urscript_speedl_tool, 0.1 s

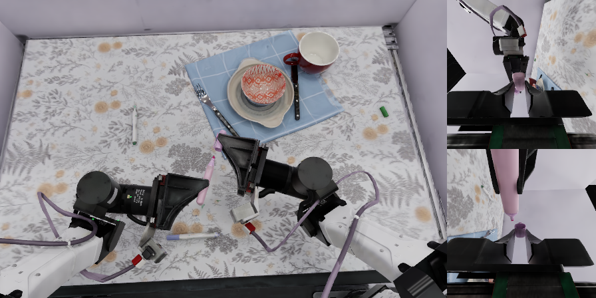R 1 559 197, -96 1 29, -1 -100 1, 22. L -39 569 109, 100 2 -9, -2 100 -4, 23. Camera 746, 0 95 32, 100 0 0

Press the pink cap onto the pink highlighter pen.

speedl(in_tool([0.000, 0.000, 0.000, 0.00, 0.00, 0.00]), a=5) # right
rq_move(255) # right
speedl(in_tool([-0.003, -0.006, 0.000, 0.03, 0.02, 0.01]), a=5) # left
rq_move(255) # left
